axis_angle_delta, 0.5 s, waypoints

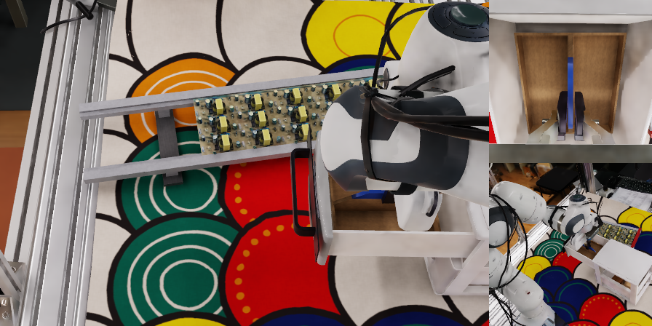R 412 -18 158, 0 0 -100, 100 -2 0, 6. Camera -7 207 892, 54 -3 -84, -2 -100 2

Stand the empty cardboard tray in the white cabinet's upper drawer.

position: 0.1 0.0 -0.1; rotation: 0.01 -0.69 -0.72 0.7; gripper: 2.0
